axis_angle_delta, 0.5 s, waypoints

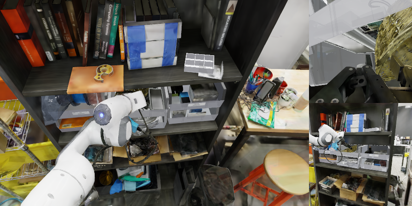R 598 138 336, 77 -23 -59, 38 92 14, 37. Camera -16 3 1053, 63 8 -77, 13 -99 1

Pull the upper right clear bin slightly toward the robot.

position: 0.0 -0.4 -0.3; rotation: -0.82 -0.07 0.57 1.8; gripper: 3.7
